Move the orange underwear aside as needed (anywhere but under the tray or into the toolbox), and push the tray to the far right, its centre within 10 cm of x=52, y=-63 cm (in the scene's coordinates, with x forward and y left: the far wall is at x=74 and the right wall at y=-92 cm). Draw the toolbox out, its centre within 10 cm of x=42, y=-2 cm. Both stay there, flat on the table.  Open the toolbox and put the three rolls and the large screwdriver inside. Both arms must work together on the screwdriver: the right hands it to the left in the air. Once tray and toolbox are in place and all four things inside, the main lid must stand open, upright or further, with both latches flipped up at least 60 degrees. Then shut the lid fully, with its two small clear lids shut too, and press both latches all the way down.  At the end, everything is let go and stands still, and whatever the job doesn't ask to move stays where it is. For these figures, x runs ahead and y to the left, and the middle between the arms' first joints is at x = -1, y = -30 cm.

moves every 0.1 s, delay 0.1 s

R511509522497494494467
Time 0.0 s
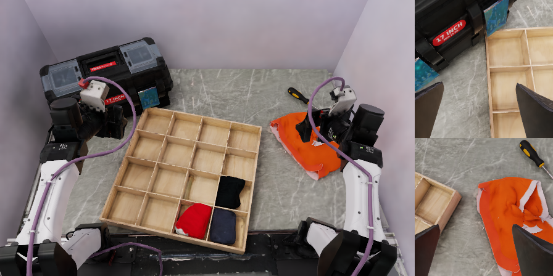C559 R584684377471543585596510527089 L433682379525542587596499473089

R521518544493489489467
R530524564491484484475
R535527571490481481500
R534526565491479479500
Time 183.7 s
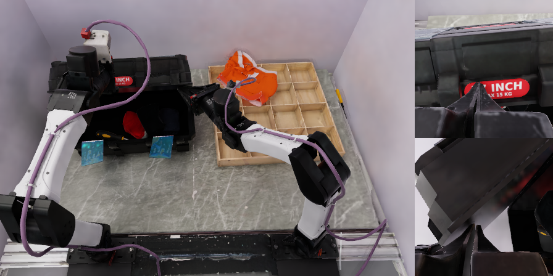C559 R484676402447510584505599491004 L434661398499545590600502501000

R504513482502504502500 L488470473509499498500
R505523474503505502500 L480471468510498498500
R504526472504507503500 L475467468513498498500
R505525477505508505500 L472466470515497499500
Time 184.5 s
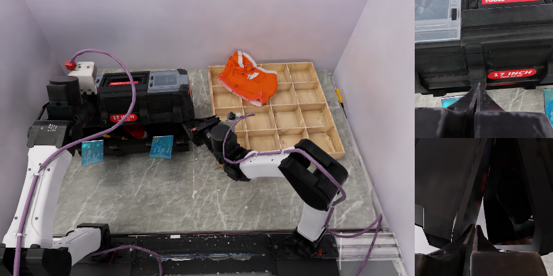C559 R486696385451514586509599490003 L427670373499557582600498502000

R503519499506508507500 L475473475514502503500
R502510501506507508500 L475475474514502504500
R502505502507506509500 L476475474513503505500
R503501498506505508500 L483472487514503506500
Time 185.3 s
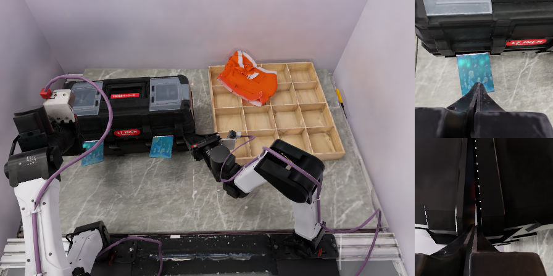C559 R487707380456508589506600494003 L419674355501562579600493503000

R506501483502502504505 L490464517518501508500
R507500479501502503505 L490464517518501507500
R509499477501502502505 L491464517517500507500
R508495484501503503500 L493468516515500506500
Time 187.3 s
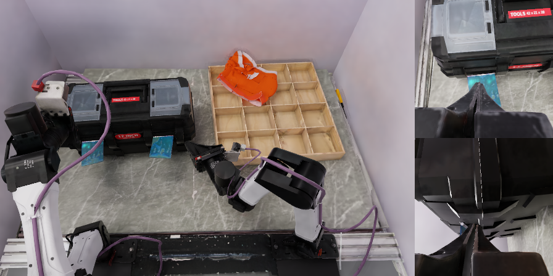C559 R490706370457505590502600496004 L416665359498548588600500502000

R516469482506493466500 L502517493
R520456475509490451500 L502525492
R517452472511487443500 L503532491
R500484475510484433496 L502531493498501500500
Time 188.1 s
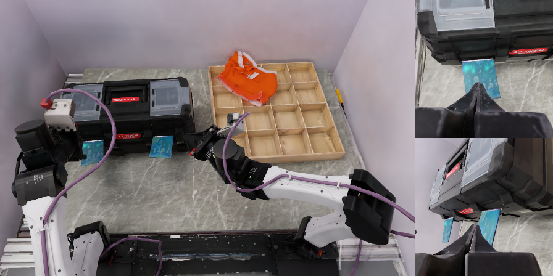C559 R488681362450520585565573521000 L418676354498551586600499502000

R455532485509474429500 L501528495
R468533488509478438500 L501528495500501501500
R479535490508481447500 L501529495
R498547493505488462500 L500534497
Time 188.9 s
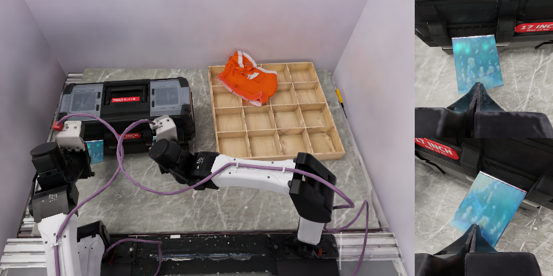C559 R470701357454551573585504552000 L419694350498552585600498503000

R501539525508500501500 L496544514505502502500
R500528533510501504500 L494538521509502502500
R500517538512501506500 L495533528511502502500
R498506533511500506500 L495523533514502502500
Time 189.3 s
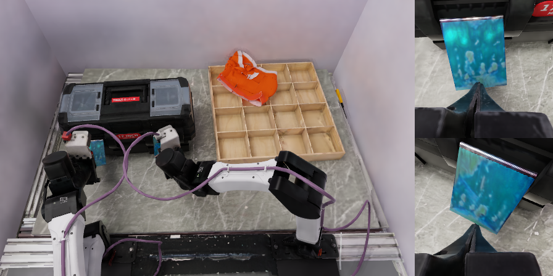C559 R472716362455548575586500552000 L417708352497552585600498504000

R495500527509499505500 L495517535515503502500
R495496517506498504500 L496506531514502502500
R496496510504498502500 L498497527514502502500
R498498506503498501500 L500491519512502502500
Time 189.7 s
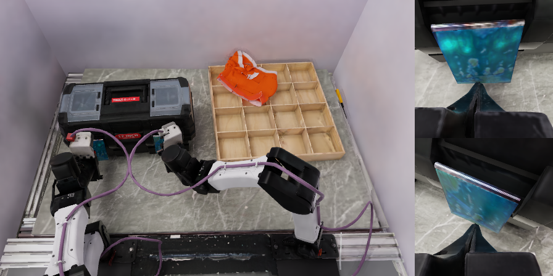C559 R471716368453540579586501551000 L415716360497547588600499504000

R500501504 L503494511509503501500
R501503504 L504497505506503501500
R501503504 L505501502503503500500
R502503504 L505501502503503500500
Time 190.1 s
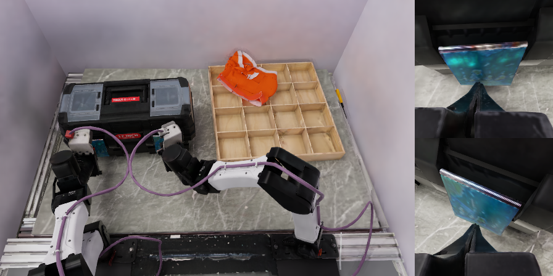C559 R471716369451538579585501552000 L414715363496542591600500505000

R502503504 L505501502503503500500
R502503503 L505501502503503500500
R503503503 L505501501502503500500
R503503502 L505501500
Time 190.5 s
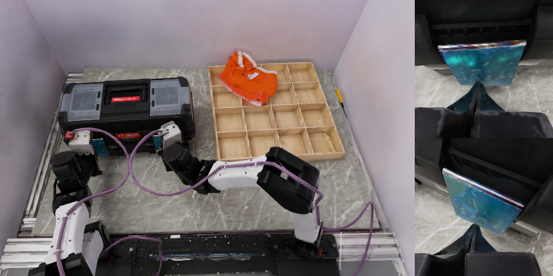C559 R470716369450538578585501553000 L414715364496540592600500504000

R503502502 L505501500
R503502502 L504501500
R503502501 L503502499
R503502501 L501502499
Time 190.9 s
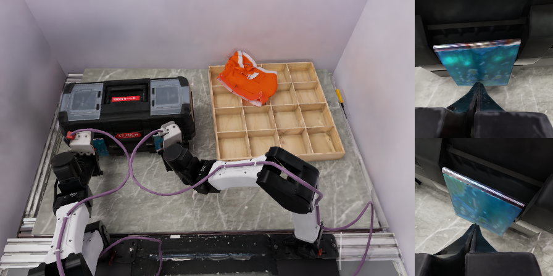C559 R470716369450538578585501553000 L415714364498539592600500502000

R502502501 L500502499
R502502501 L499502499
R502501501 L499502499
R502501501 L499502499
R502501500 L499501499
R502501500 L499501499
R502501501
R502501501 L499502499
R502501500 L499502499
R504495488 L500495487
R506489475 L501489474
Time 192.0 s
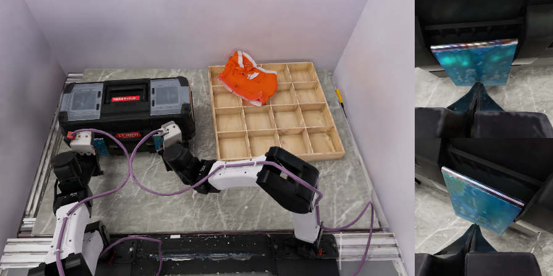C559 R471716369451538578585500553000 L415715364499539592600499501000

R516476471499502499540 L498474469498499500540
R521457468498502501540 L494465469495499500540
R527434474498502505540 L491455477490501499540
R536425481497503507540 L489448481487502499540
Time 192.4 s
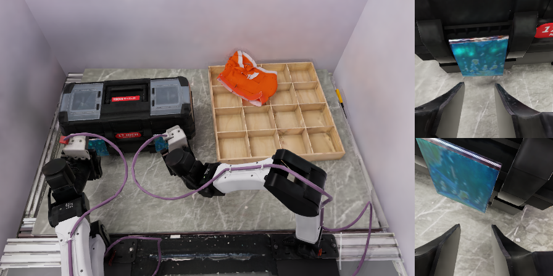C559 R479716366458543580587494549040 L415704357498535594600501502039

R545431485495503504540 L489442483487503499540
R550442486493503501535 L490443484486504499535
R553449488492503499512 L496466485489504499512
R551449487492502499506 L502487487491503499506
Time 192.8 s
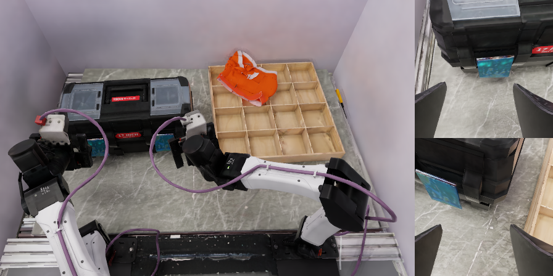C559 R493695364463543582590497543086 L409683355497542591600501502085

R530458486493499501500 L506505488493503498500
R511470485495497504500 L505506491495501498500
R496485485496495504500 L502499494
R491493486496494504500 L500496496
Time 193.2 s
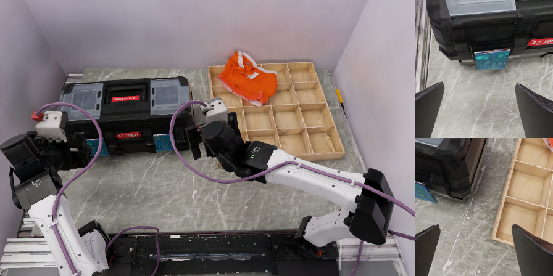C559 R506685365469547583593495537089 L410684352501548588600498500088

R488490487497494506500 L499496498
R486488488498494507500 L498495499
R487486490499495507500 L498494500
R490486493500497506500 L499495501
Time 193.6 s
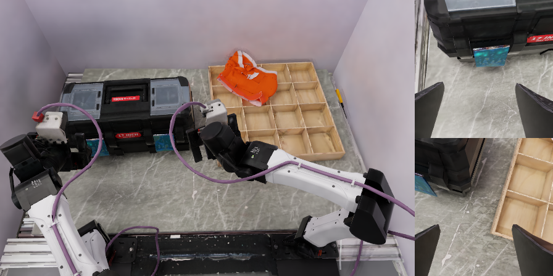C559 R506687363468550581592495539089 L410684352501549587600498500088

R493487495501498505500 L499498501
R496492497501499503500
R499497499
R500500501
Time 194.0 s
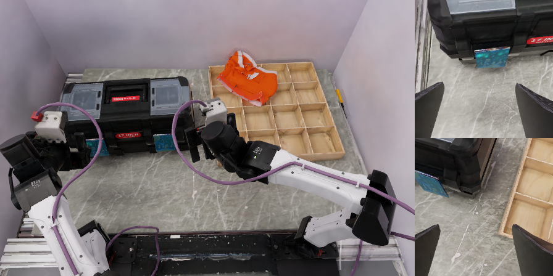C559 R504683361464548580591500541089 L410683351501548588600499500088

hold
hold
hold
hold
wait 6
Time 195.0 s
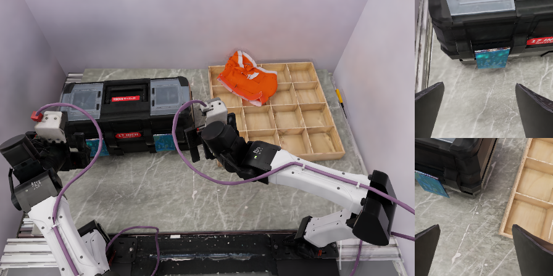C559 R504683361464548580591500541089 L410682352500548588600500500088

hold
hold
hold
hold
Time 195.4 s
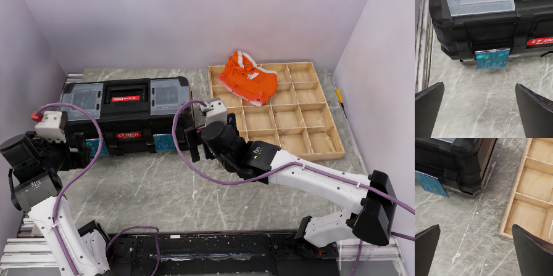C559 R504683361464548580591500541089 L410682352500548588600500500088

done
